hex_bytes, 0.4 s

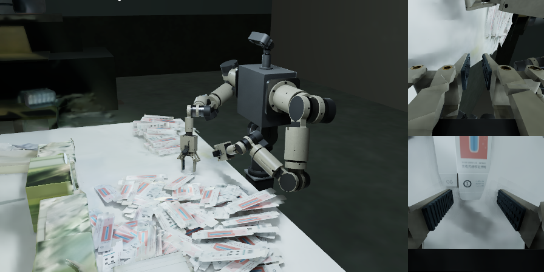R -80 836 1777, -2 98 -18, -89 7 46, 60. L 60 735 1756, -32 43 84, -26 -90 36, 17. Camera 861, 0 34 94, 100 0 0

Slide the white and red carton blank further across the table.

7FC7F986080B7DB7E7370800800800800800800C3B
